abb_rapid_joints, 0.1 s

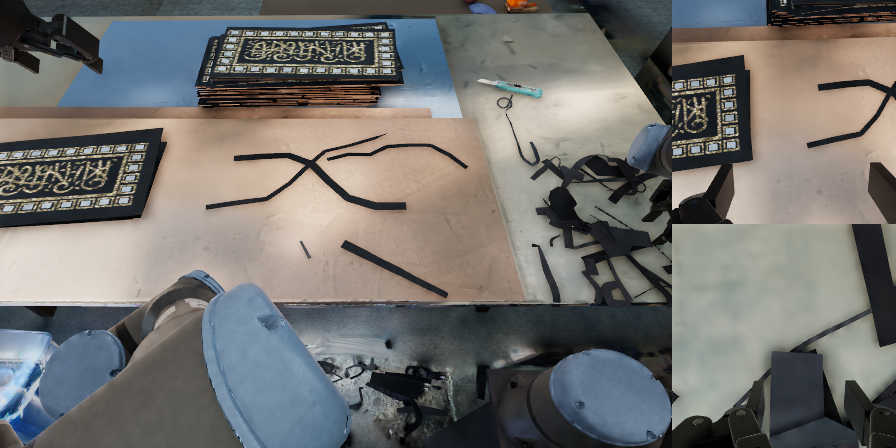R joints -116 -105 -119 -45 90 66, 382 -685 45, 0 0 -100, -100 6 0, 55. L joints -45 -53 -110 -85 69 40, 373 403 439, 50 0 -87, 0 -100 0, 88. Camera -113 -2 762, 57 3 -82, 3 -100 -1
T_ROB_R: MoveAbsJ [-116.4,-105.4,-119.3,-45.1,90.0,66.3], vmax, fine, tool0;
T_ROB_R: g_MoveTo 55.3;
T_ROB_L: MoveAbsJ [-44.9,-52.8,-109.8,-85.4,69.3,40.0], vmax, fine, tool0;
T_ROB_L: g_MoveTo 87.6;

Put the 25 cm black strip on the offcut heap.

T_ROB_R: MoveAbsJ [-116.3,-103.9,-118.4,-47.5,90.0,66.4], vmax, fine, tool0;
T_ROB_R: g_MoveTo 33.9;
